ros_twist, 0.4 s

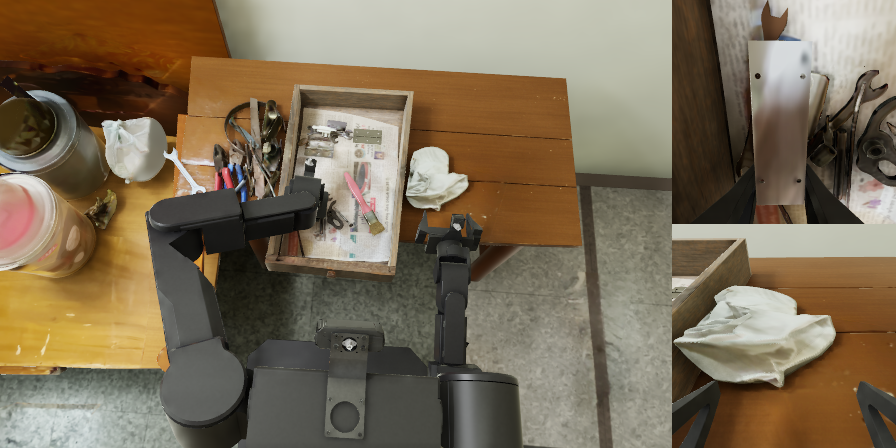R 442 -235 65, 93 -1 -36, -1 -100 0, 99. L 441 110 37, 4 8 -100, -6 -99 -9, 32. Camera 17 23 1231, 32 1 -95, 6 -100 1

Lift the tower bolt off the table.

right_twist: {linear: {x: 0.000, y: 0.000, z: 0.000}, angular: {x: 0.00, y: 0.00, z: 0.00}}
right_gripper: {position: 0.099}
left_twist: {linear: {x: 0.006, y: -0.046, z: 0.163}, angular: {x: -0.39, y: 0.03, z: -0.02}}
left_gripper: {position: 0.000}
